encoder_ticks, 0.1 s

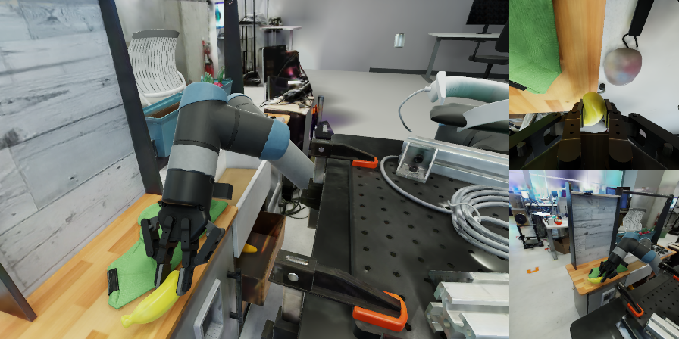R joints -147 24 -70 -64 -52 128, 530 690 419, -10 66 -74, -99 -7 7, 24. Camera 332 905 752, 28 -83 -49, -95 -32 0
379,2317,1252,1316,1454,3504,24

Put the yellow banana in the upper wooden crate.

319,2343,1087,1478,1458,3525,0
